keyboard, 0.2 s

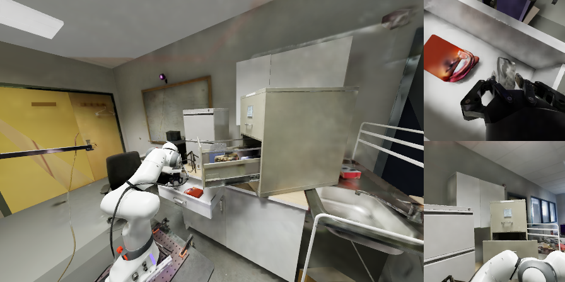R -396 724 1066, 0 89 -45, -100 1 1, 60. Camera 637, -1 23 97, 100 4 0

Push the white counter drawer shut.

> r1 x1
